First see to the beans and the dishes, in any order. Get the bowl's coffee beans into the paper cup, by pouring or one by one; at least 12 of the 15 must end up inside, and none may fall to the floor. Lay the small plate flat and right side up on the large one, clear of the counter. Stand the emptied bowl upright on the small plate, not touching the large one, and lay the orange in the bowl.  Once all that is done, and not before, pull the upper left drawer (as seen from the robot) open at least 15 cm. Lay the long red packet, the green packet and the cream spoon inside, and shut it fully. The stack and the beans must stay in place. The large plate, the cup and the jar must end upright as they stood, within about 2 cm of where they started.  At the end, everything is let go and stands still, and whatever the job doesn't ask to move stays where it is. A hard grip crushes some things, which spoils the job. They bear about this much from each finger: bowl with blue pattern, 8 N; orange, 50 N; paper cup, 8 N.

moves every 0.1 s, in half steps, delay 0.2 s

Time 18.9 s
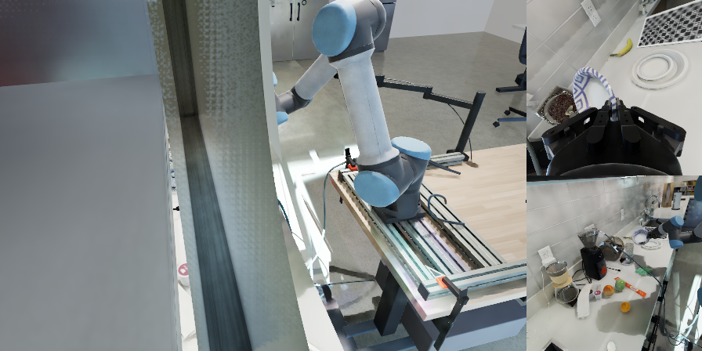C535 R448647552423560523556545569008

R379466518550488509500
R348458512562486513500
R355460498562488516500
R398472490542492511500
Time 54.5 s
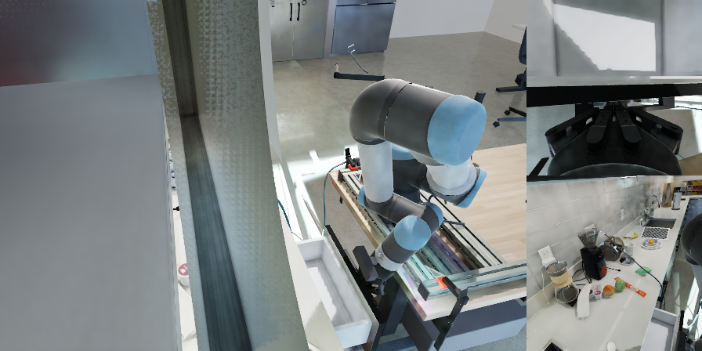C535 R574721417476595518477476594001

R532500506
R528500506
R525500506
R519500505
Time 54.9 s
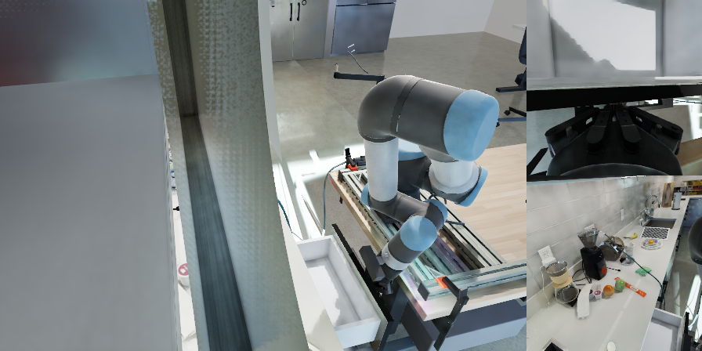C535 R579721418478595520478475594001

R517500504
R508498502
R506494501
R498484501
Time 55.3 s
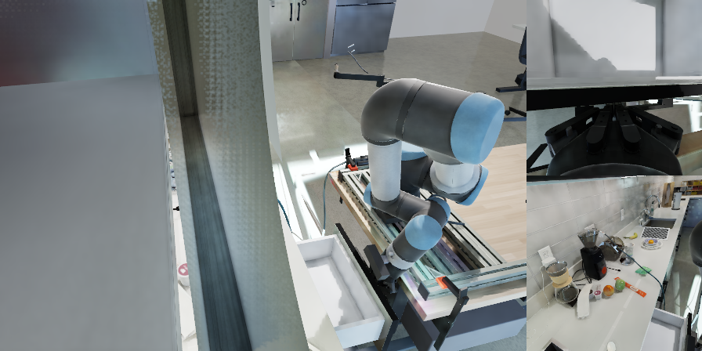C535 R582721419478595520478475594001

R497474499
R494476499
R498476497
R500474500
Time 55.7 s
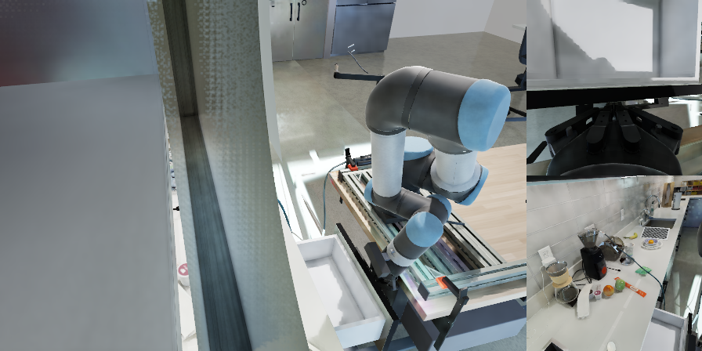C535 R582718419478595520478475594001

R500466500
R500466500
R499472498
R502472499
